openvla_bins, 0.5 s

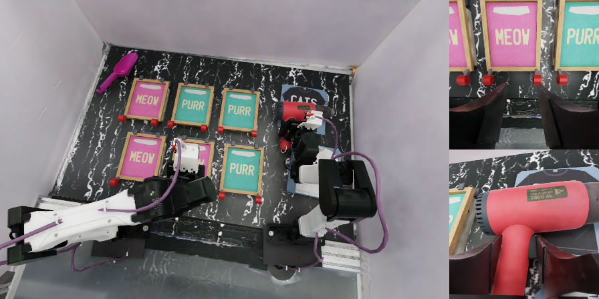R 259 -107 881, 1 -85 53, 98 11 15, 54. L -106 95 682, 6 -34 94, 99 12 -2, 47. Camera 856, 1 -30 -95

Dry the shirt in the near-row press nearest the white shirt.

128 128 128 128 128 128 101 128 128 128 128 128 128 140
